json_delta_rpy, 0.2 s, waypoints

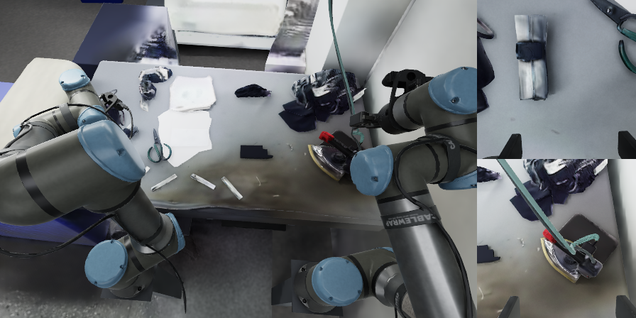R 369 -377 398, 44 -2 -90, -4 -100 1, 88. L 451 469 106, 0 0 -100, -49 -87 0, 87. Camera -90 -33 982, 49 1 -87, 7 -100 2

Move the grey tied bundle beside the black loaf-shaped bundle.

{"left": {"position": {"x": 29.9, "y": 2.0, "z": -10.0}, "rotation": {"roll": 0.1, "pitch": 0.0, "yaw": 0.1}, "grip": 0.63}}
